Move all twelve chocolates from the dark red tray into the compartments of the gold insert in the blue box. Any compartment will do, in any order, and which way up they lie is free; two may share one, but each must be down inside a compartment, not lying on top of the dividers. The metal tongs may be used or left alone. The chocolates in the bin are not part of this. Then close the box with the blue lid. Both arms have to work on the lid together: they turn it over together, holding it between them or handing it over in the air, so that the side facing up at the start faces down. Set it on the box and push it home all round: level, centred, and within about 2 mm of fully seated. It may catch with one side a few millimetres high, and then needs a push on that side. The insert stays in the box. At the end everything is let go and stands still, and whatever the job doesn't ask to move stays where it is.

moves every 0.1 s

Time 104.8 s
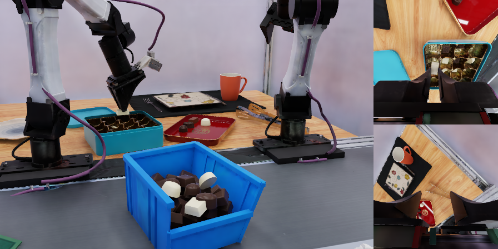C516 R577523562521574564583521448085 L456566522534593514543498410019

L498501502
hold
hold
hold
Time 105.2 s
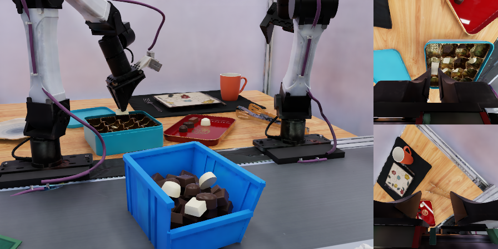C516 R577523562521574564583521448085 L456566523533593515544499410019

hold
L500510501499500500504
L500520501
L500525501499500500490
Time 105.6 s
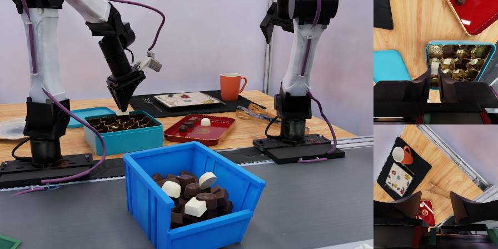C516 R577523562521574564583521448085 L456567523533593516544500410019

L499528498
L500519499
L500511501500500500504
L500509501
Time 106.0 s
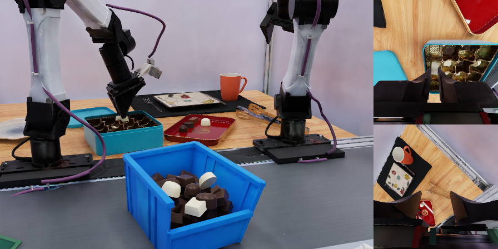C516 R577523562521574564583521448085 L455572523532594515544499410019

L500509501500500500490
L500509501500500500514
L500509501500500500506
L500509500
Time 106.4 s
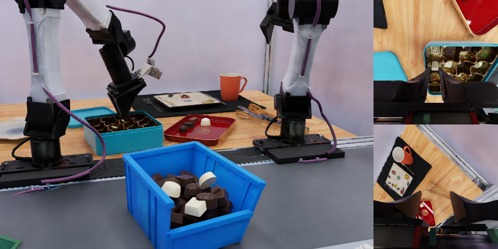C516 R577523562521574564583521448085 L456573523533593516544500410027

L499507498
L499503498
hold
hold
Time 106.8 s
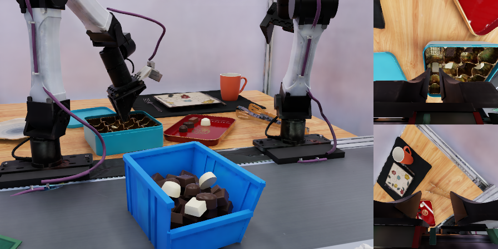C516 R577523562521574564583521448085 L456574523533593515544499410025

L500487498
L501474499
L510463502
L520454508
L533462511501501499504
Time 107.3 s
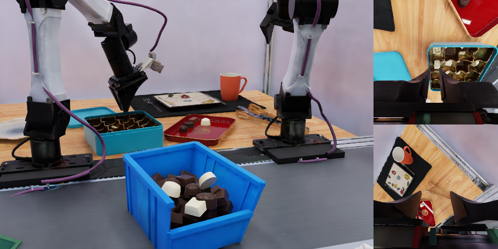C516 R577523562521574564583521448085 L458566526533593516543501410026

L540476508
L543492506496499500506
L542500507496498501500
L543499510498497500500
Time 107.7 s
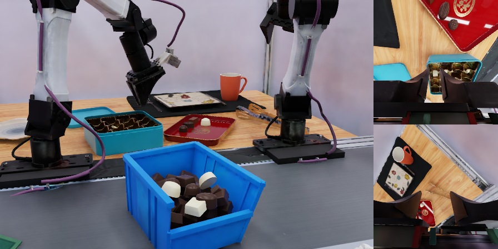C516 R577523562521574564583521448085 L470565529532594513541499409031

L545496513500497500500
L546496515500497499505
L547497515500497499505
L546500514500497499506
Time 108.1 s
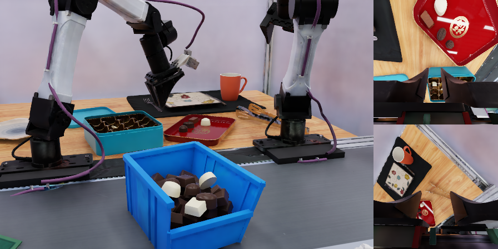C516 R577523562521574564583521448085 L484567534532594513540499408036

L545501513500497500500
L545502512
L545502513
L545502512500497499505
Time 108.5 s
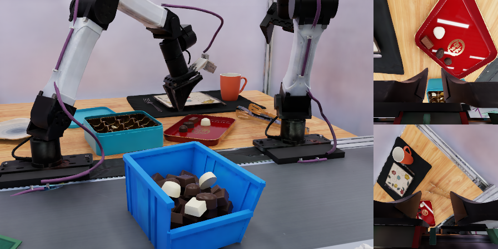C516 R577523562521574564583521448085 L496570538532594514540500408038

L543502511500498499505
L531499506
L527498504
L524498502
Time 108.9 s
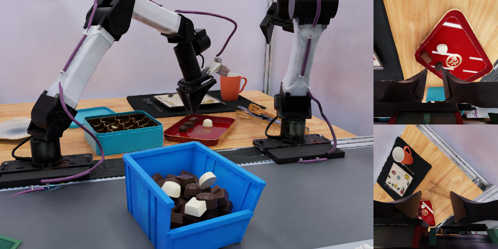C516 R577523562521574564583521448085 L507573542532594514540500408042

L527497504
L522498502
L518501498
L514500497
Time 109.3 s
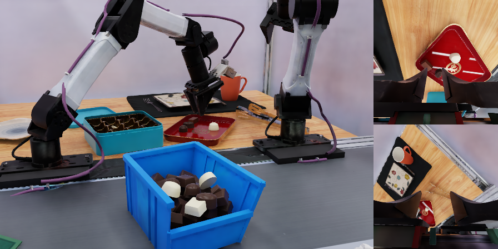C516 R577523562521574564583521448085 L512575544532594514541500409042

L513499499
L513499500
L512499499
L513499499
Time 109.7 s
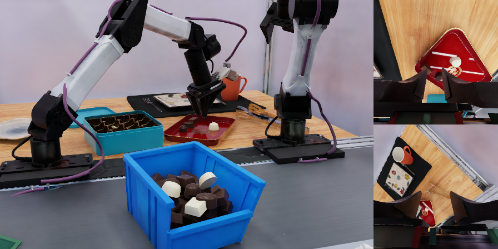C516 R577523562521574564583521448085 L514578545532594514541500409042

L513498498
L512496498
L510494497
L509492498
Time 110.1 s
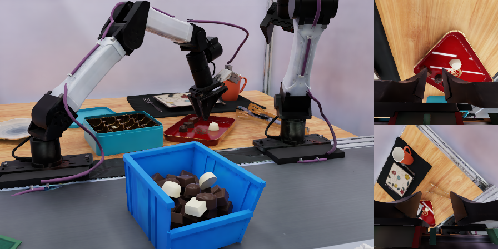C516 R577523562521574564583521448085 L515579545532594514541499409042

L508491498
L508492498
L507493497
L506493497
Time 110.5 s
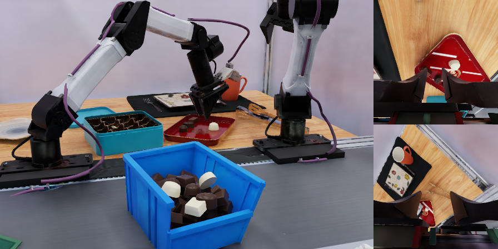C516 R577523562521574564583521448085 L517578545532593514541500409042

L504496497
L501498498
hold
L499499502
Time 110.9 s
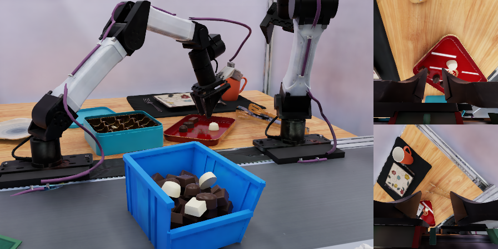C516 R577523562521574564583521448085 L517577544532594514542499409042

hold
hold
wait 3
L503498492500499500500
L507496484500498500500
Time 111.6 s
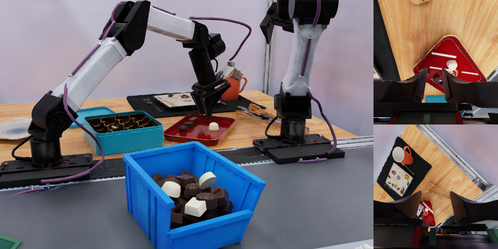C516 R577523562521574564583521448085 L518577544532594515542500409042

L509496478500496500500
L510495475500496500500
L510490478501496499500
L508484485502496497500
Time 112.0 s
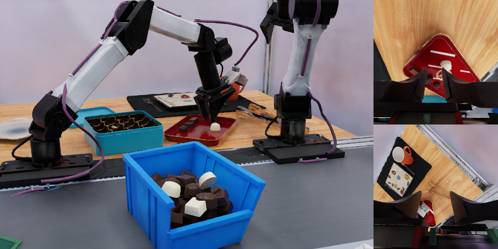C516 R577523562521574564583521448085 L520579538529595514544499410042

L506487488502497497505
L505488490502497497505
L505489490502497497500
L506491489501498497500
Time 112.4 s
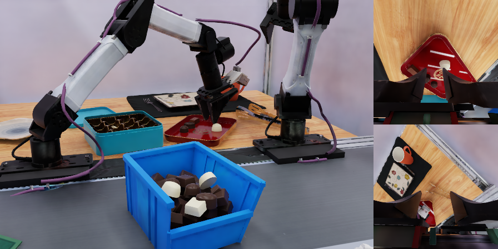C516 R577523562521574564583521448085 L521579536529595516547500412046

L506492487501498497500
L506493487501499497500
L505493489
L504493491
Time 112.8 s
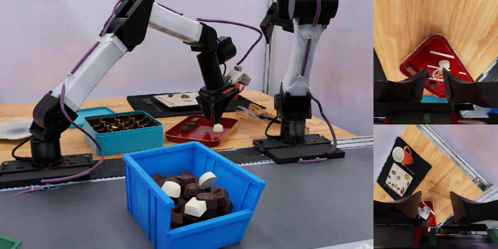C516 R577523562521574564583521448085 L522579534529594517548501412046

L503493492
L502493493
L502493493
L502493493
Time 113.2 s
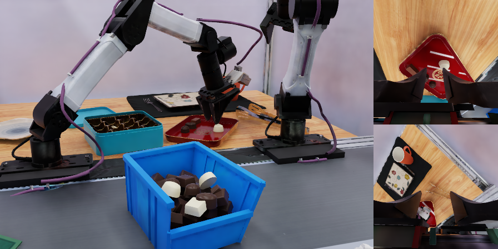C516 R577523562521574564583521448085 L522579534529594517548501412046

L502493493
L502494496
L502494500
L501493504
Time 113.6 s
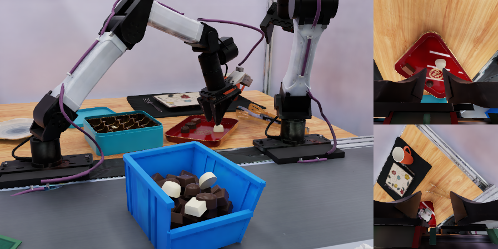C516 R577523562521574564583521448085 L523579531529594516547500412046

L501494504
L501496503
L500498503
L499500502
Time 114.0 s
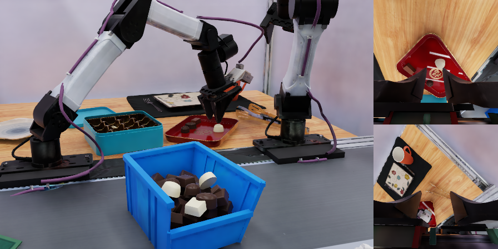C516 R577523562521574564583521448085 L523577531531594517547500412046

L499501502
L499501502
L499501502
L499501502
L499501502
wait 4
L501494498
L503486497
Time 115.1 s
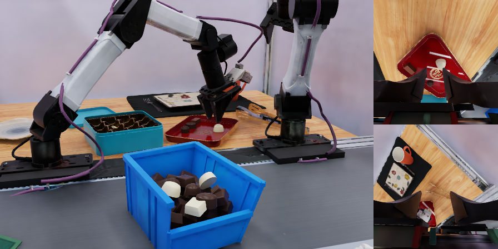C516 R577523562521574564583521448085 L523577532531594517548500412046

L506488493500502500500
L509489489500503500500
L509495486499504501500
L507497486499504501500
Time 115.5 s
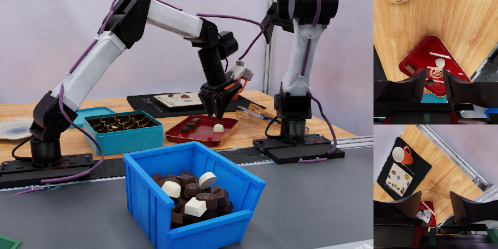C516 R577523562521574564583521448085 L524575531532593517547500412046

L507500488499503501500
L505503490
L503506493
L503509493
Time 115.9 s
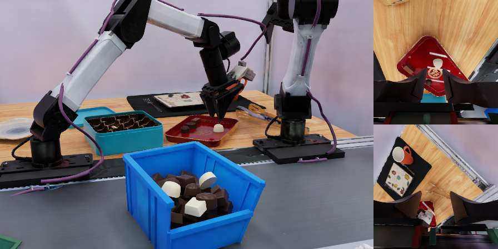C516 R577523562521574564583521448085 L525575530532593516546500411046

L503509493
L502509493
L502508493
L502508493
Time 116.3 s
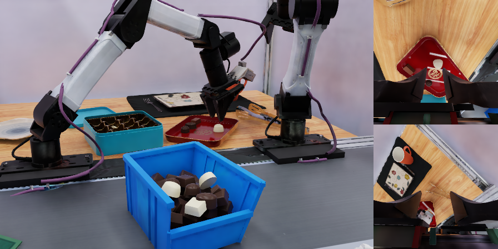C516 R577523562521574564583521448085 L525575530532593517546500411046

L502508493
L502508492
L501507493
L500506495
L500504498
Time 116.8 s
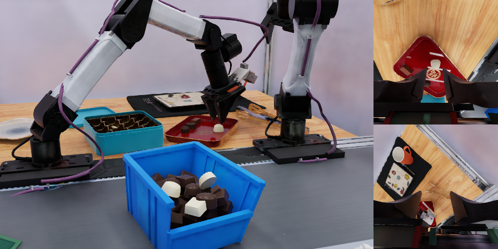C516 R577523562521574564583521448085 L526576528532593516545500411046

L499503500
L499503500
L499503501
L499503500
L499503500
L500503500
L500503500
L500503500
L500503500
L499503500
hold
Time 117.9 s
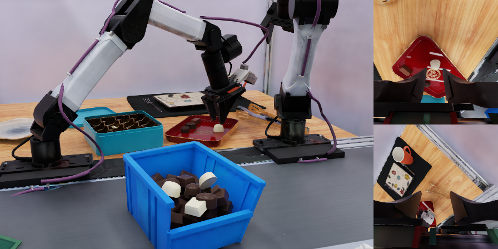C516 R577523562521574564583521448085 L526577528532594515545500411046

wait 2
L500504499
L500507498
L500508498
L501508499
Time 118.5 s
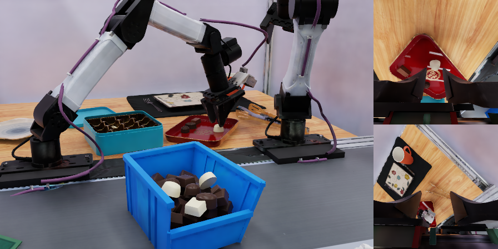C516 R577523562521574564583521448085 L525579528531594515545499411046

L502507501
L502507501
L501507500
L501507500
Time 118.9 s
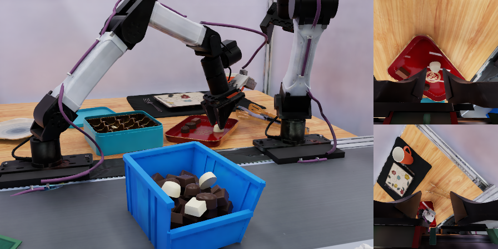C516 R577523562521574564583521448085 L526581528531594515545499411046

L501504500
L501502500
hold
hold
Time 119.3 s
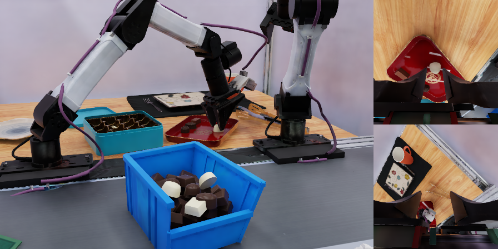C516 R577523562521574564583521448085 L526582528532594515545500411046

hold
L500501500500500500473
L500500500500500500473
L500500500500500500480
